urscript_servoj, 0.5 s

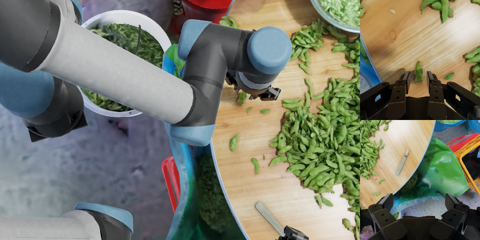R joints -203 -117 115 -89 -90 17, 331 -227 309, 0 -1 -100, -65 -76 0, 85. L joints -211 -79 127 -138 -90 -77, 449 118 47, 0 0 -100, 72 -70 0, 28. Camera 223 -82 1061, 6 18 -98, 95 -30 0
servoj([-3.5479, -2.0385, 2.0151, -1.5529, -1.5717, 0.2958]) # right
rq_move(0) # right
servoj([-3.6779, -1.3799, 2.2167, -2.4049, -1.5733, -1.3374]) # left
rq_move(171) # left

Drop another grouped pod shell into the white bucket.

servoj([-3.6806, -1.3231, 2.2390, -2.4832, -1.5734, -1.3468]) # left
